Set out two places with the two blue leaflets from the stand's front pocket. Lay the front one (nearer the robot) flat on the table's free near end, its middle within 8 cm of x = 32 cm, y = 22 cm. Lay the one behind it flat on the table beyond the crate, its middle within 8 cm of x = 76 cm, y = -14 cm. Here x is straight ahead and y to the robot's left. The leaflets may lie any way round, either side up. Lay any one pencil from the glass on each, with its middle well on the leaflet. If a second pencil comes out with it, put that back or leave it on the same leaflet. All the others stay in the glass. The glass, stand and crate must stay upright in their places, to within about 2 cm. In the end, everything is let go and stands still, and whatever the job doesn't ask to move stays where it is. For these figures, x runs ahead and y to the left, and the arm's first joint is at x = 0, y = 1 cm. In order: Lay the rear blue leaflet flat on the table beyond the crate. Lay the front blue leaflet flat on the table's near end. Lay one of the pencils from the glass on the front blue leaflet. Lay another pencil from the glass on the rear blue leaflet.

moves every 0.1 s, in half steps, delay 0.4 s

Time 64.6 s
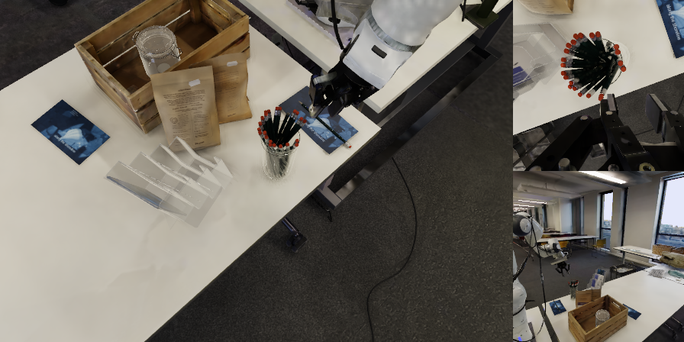C563 R529652352467594500590532529036e558538458

R487538509
R489532511
R491526511
R491524511
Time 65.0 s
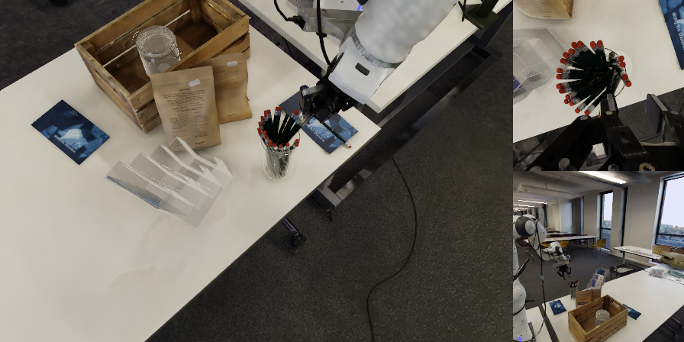C563 R526660353467595502590530531036e554539455

R491522509
R491522509
R491522511
R491520511
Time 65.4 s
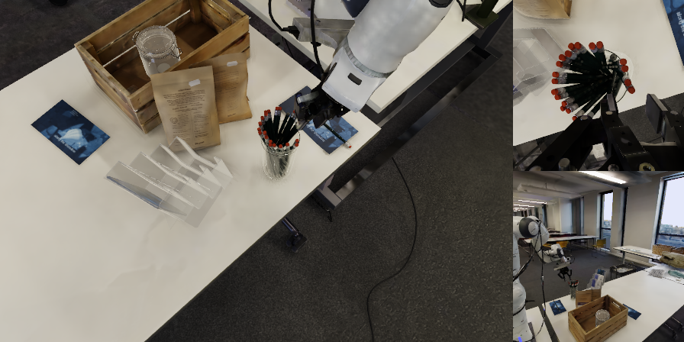C563 R525664353468595503590530531036e552539452

R493514511
R495510510
R497506510
R497504510
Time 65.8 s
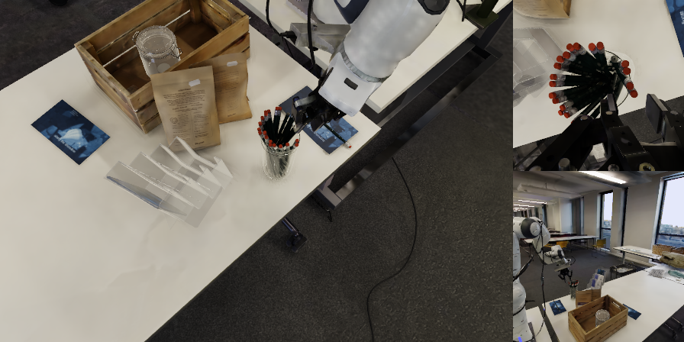C563 R524667353468595503590530531036e551540451

R497504510
R497504510
R497502510
R497500508
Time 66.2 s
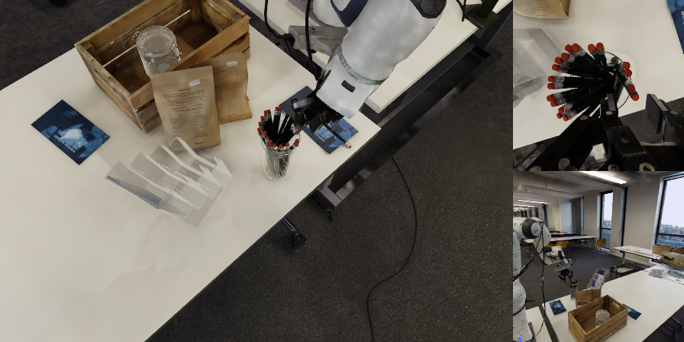C563 R524668353468595503590530531036e550540450

R498498506
R500496504
R500494502
R500494502
R500494502
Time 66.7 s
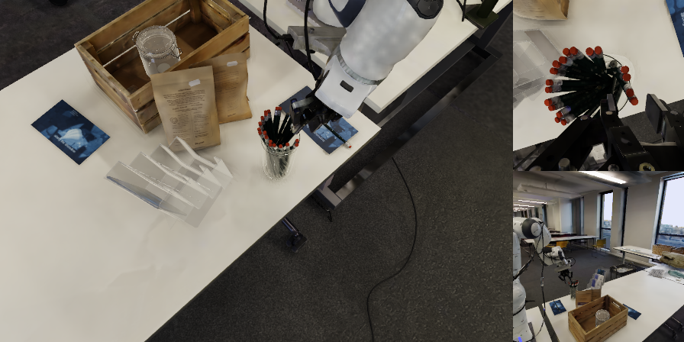C563 R523669354468595503590530531036e550540451

R500494502
R500496502
hold
hold
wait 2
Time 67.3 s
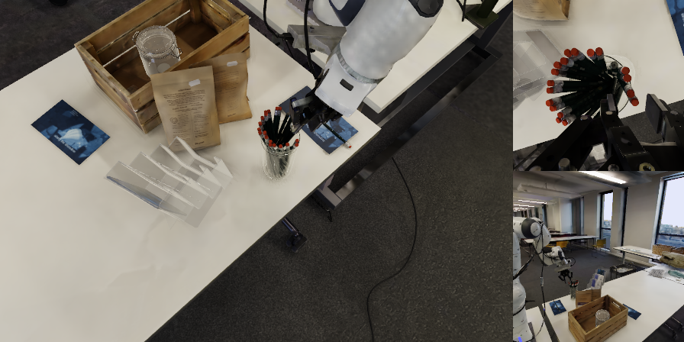C563 R523668354468595502590530531036e551540451

hold
R502502500500500498464
R502502500500500498464
R502502500500500498467
R502500500500500498477
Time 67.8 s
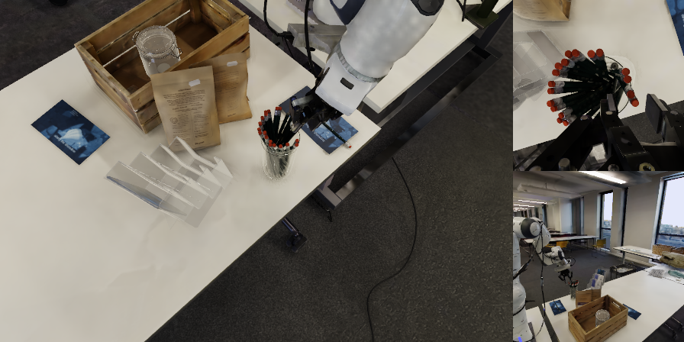C563 R523668355467594502590530531036e551540451

R502500500500500498487
R502500500500500498494
R502502500500500498494
R502502500500500498494
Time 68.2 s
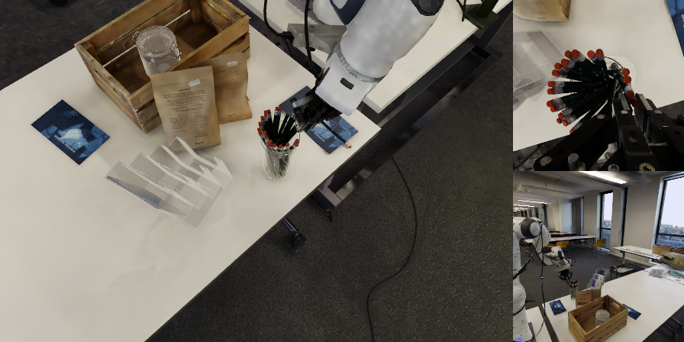C563 R523668355467594502590530531009e551540451

hold
hold
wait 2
R496502498500498494494
R490502497499498490494
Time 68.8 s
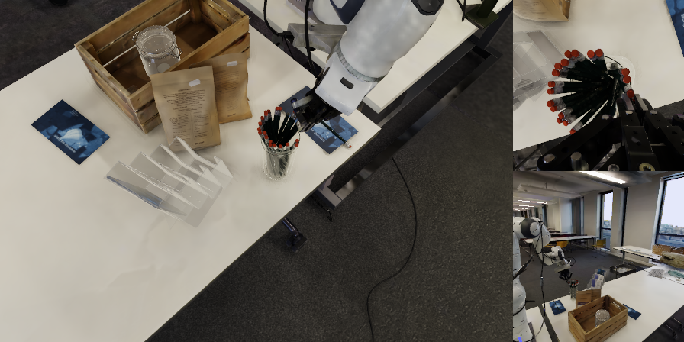C563 R523668355468595502590530531006e551540451

R490502497499498492494
R494504498498498494494
R506482496
R516458497
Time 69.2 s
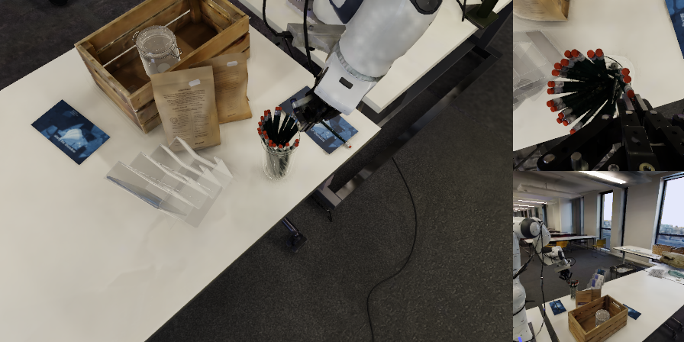C563 R523668355469595502591529531006e551540452

R520436498
R522416498
R530386502
R536362503504498504494
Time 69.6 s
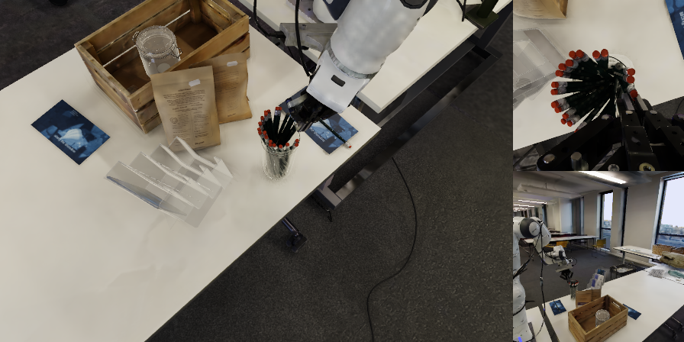C563 R523667354473596501592525530006e552539453

R530390502504498504494
R520426504504498504494
R510466505
R504490504
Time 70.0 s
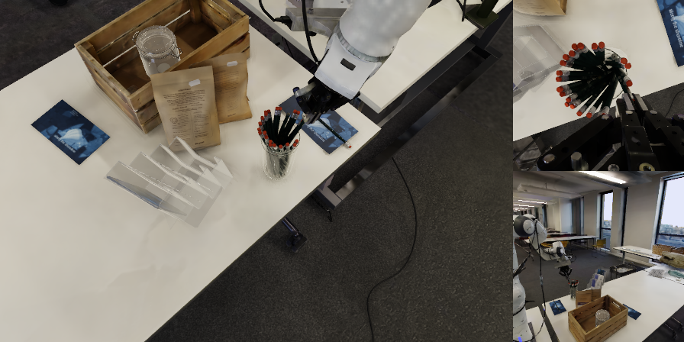C563 R526654353474597500592525530006e557538458

hold
hold
hold
R502496496
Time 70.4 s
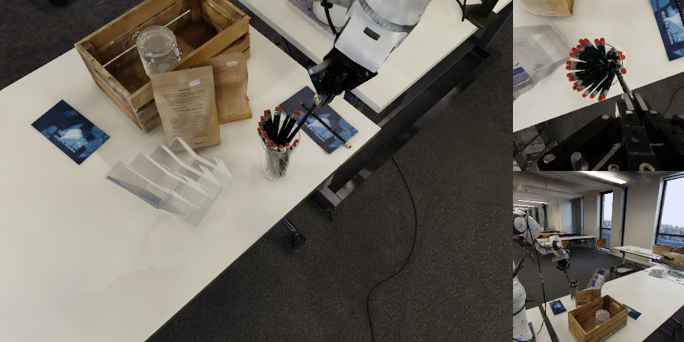C563 R529645353472596499591527531006e561537463

R502496494
R500498494
R498500494
R498502496
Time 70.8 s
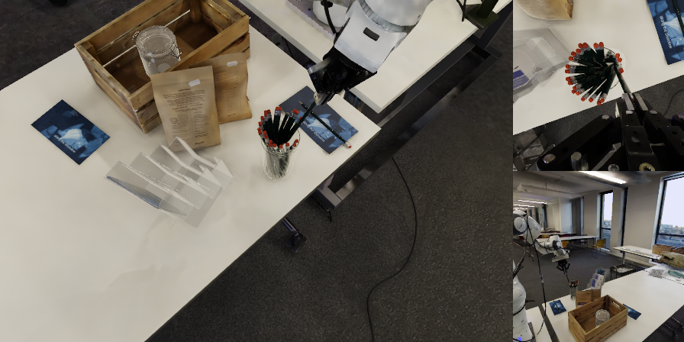C563 R529645355472596501591526531006e561537463

hold
hold
hold
hold
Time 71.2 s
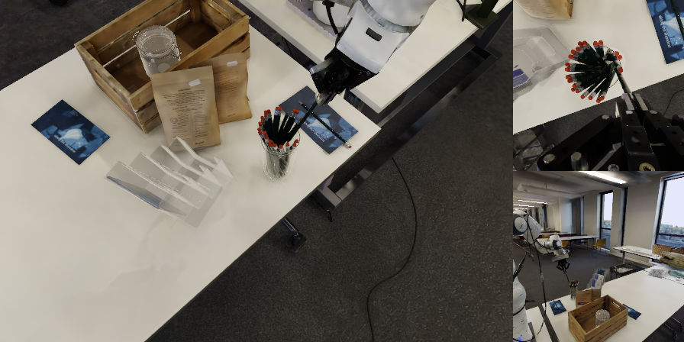C563 R529645354473596502591526531006e561537463

hold
R490464501502486494494
R484428499505472486494
R476392500506462478494
R474366504506456474494
R473352508504454474494
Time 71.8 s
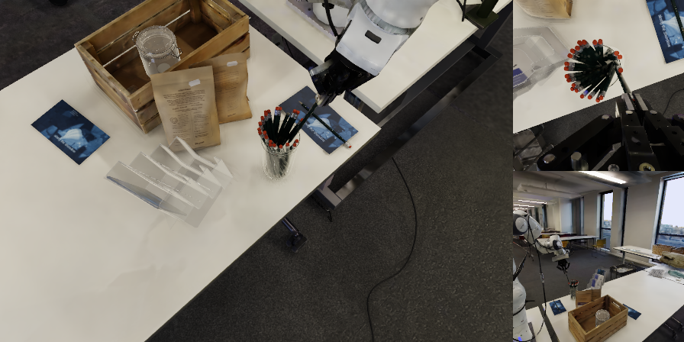C563 R529645354473596502591525533006e561537463

R475346508504454476494
R477344506507462485494
R478344502510468495494
R452368504512474503494
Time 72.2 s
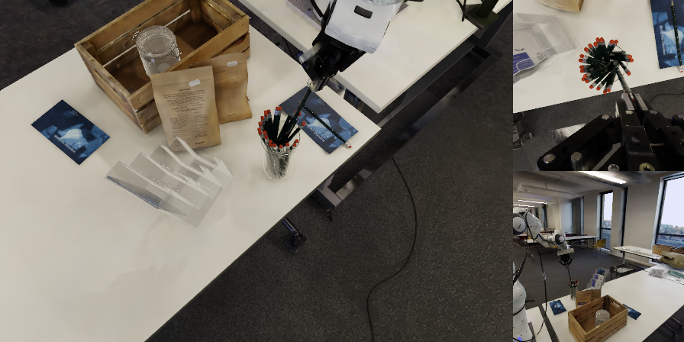C563 R523628353483598502584514552006e561536465

R419392506513478507494
R397442506511484507494
R389480503510488505494
R392506502508490503494
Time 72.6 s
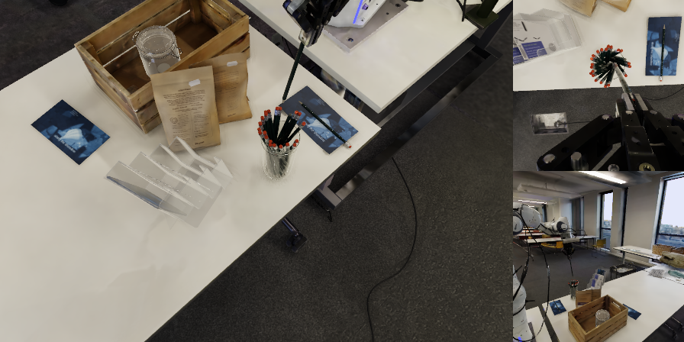C563 R518605355486599504574508567006e560536467

R418514502506492500494
R422516502502494500494
R419516504502494502494
R409518505500494504494
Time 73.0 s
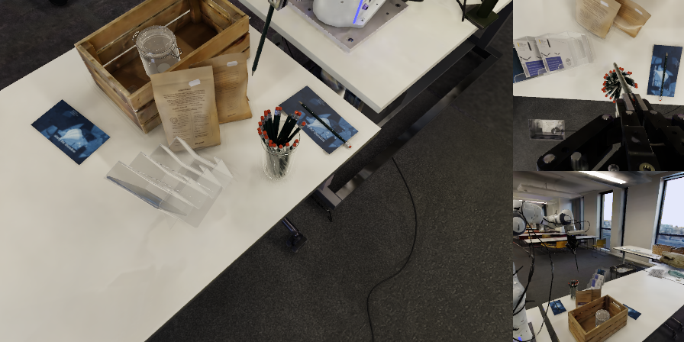C563 R505597358481598507569508572006e558536465

R424516502498494504494
R422520500498494502494
R418524502498494502494
R408526503498494504494
